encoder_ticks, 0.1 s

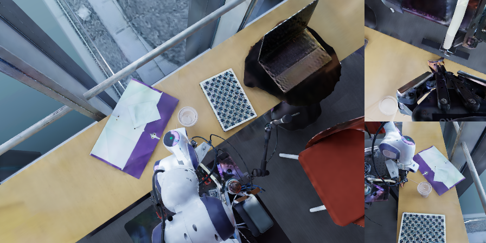R joints 8 39 -18 -130 3 152 -34, 424 -125 71, -28 -12 -95, -39 92 0, 5. Camera 425 -52 1430, 12 -10 -99, -54 -84 1
2139,2489,1845,567,2082,3781,1665,5

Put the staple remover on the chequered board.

2146,2488,1840,569,2080,3778,1677,0
